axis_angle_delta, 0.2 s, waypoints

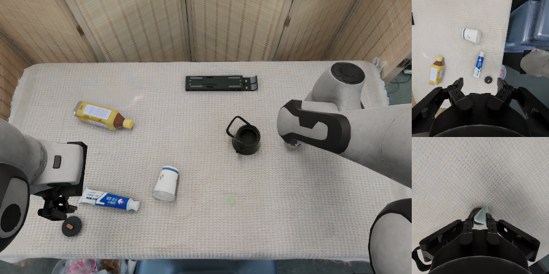R 528 -354 70, 0 0 -100, -76 -66 0, 27. L 348 250 285, 2 2 -100, -100 0 -2, 85. Camera 209 -41 855, 39 -1 -92, -6 -100 -2

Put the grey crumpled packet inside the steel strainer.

right position: 0.4 0.8 -0.6; rotation: 0.02 0.99 -0.15 0.5; gripper: 0.0
left position: 8.0 0.5 -5.0; rotation: 0.68 0.03 -0.73 8.6
